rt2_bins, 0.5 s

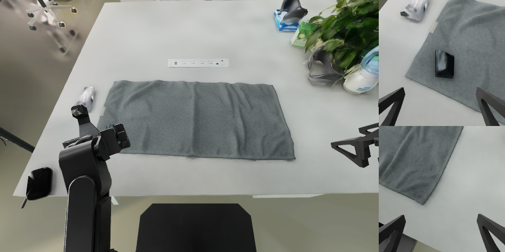R 402 -387 162, 52 24 -82, 42 -91 0, 99. L 427 281 106, 60 25 -76, 38 -93 -1, 99. Base. Camera 215 27 557, 49 1 -87, 0 -100 -1

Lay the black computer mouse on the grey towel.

0 128 128 128 128 128 128 3 128 128 128 128 128 128 2 139 126 128
